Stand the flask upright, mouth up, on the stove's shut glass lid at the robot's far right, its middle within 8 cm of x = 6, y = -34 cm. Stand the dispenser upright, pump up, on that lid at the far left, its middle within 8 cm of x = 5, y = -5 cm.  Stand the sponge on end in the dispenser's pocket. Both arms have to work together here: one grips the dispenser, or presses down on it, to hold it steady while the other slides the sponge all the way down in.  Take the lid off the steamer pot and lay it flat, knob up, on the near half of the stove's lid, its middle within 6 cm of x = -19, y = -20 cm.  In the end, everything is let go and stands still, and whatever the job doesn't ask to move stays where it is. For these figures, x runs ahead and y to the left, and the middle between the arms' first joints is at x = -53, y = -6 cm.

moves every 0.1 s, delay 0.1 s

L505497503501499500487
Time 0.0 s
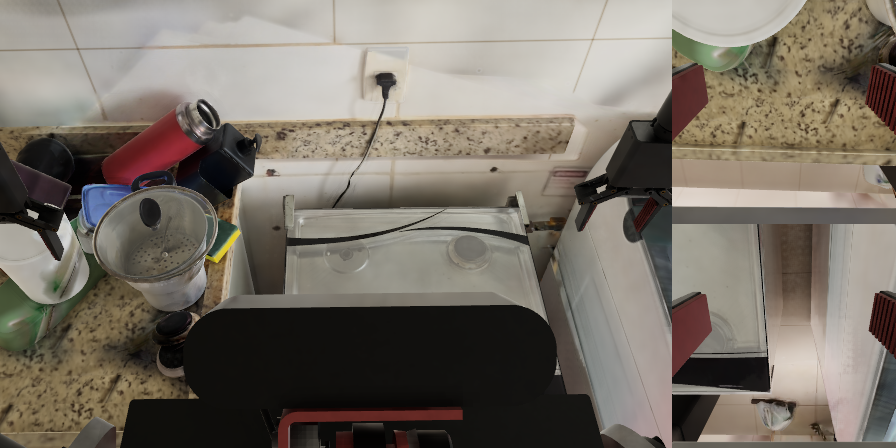C551 R608694401497600503600503499088e634663353 L382680379499600500600501503087e351653347

L508494506502498500487
L518487513504496500492e498480513
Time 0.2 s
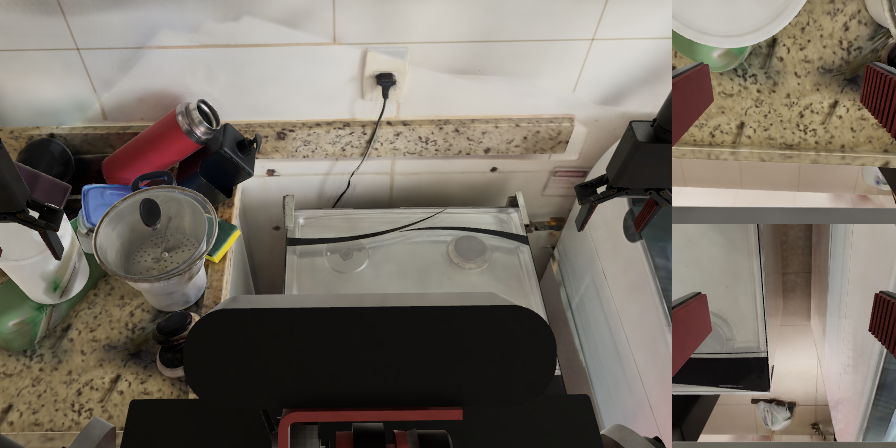C551 R608694401497600503600503499088e635663353 L383679380499600501600501504077e351652348

L526482518505493501500e499472519
L534484525506493502500
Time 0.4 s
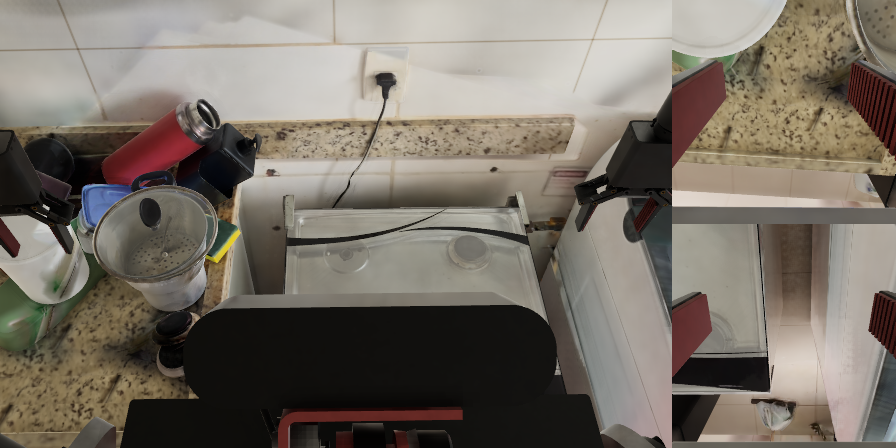C551 R608694401497600503600503499088e635663353 L389677383499600504600501509072e352649351

L541486532507492501500
L546490534508491501500e525480525
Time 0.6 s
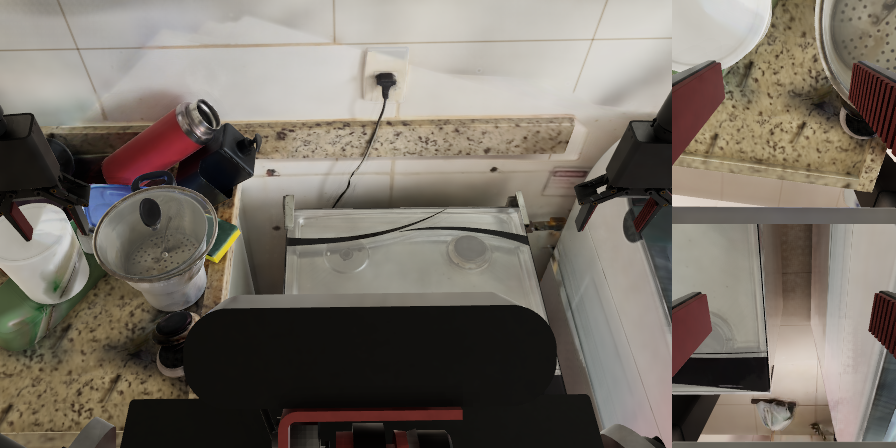C551 R608694401497600503600503499088e635663353 L395673389497600508599502516072e355644357

L547494533508491501500e525480522
L539496529507493501500
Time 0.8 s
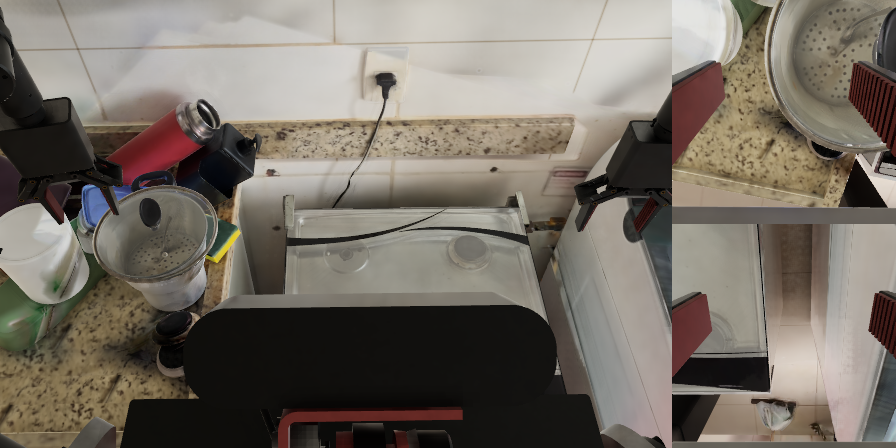C551 R608694401497600503600503499088e635663353 L406672396496599514597501524072e361640362

L535497525505495501500
L525498516503496501500
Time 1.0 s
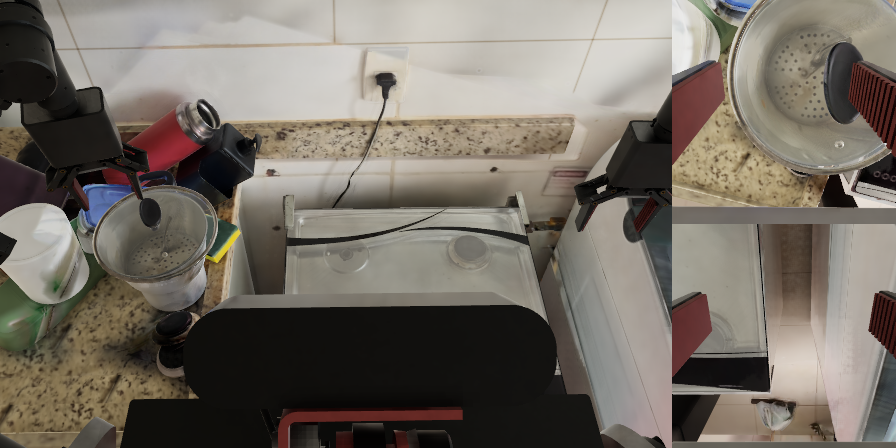C551 R608694401497600503600503499088e635663353 L413671402494598519596501529072e366638365

L516498510502497500500
L507499504e503495503
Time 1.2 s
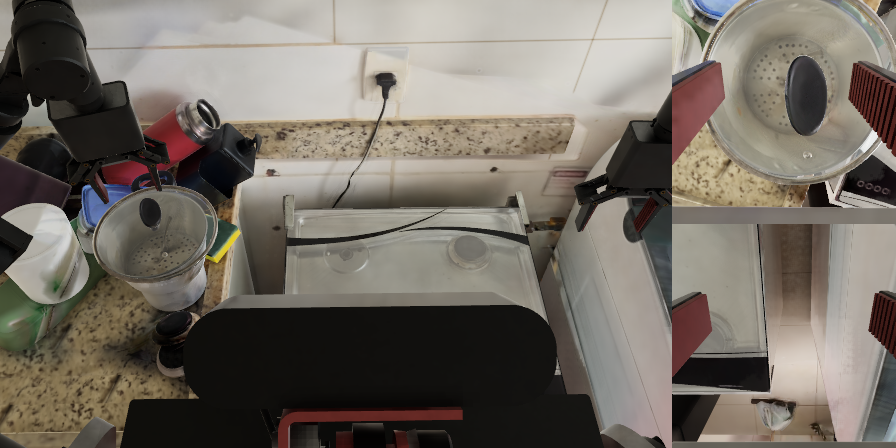C551 R608694401497600503600503499088e635663353 L418671405493598521595500531072e371637367

Le499496501
hold
